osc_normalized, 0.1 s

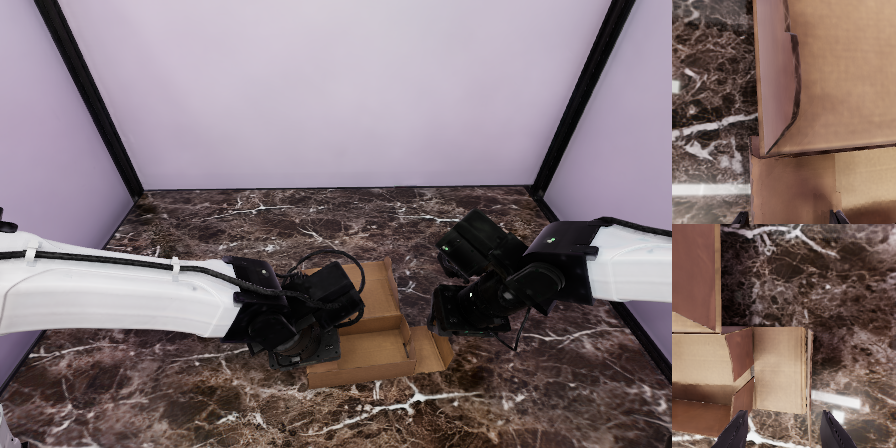R 237 -171 84, 30 23 -93, 8 -97 -21, 44. L 218 41 52, 38 -15 -91, 9 -97 20, 42. Camera -87 1 580, 76 0 -65, 0 -100 -1

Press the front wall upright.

[-0.003, -0.003, -0.005, -0.007, 0.002, 0.003, 0.03, 0.000, 0.000, 0.000, 0.004, 0.004, -0.002, 0.11]
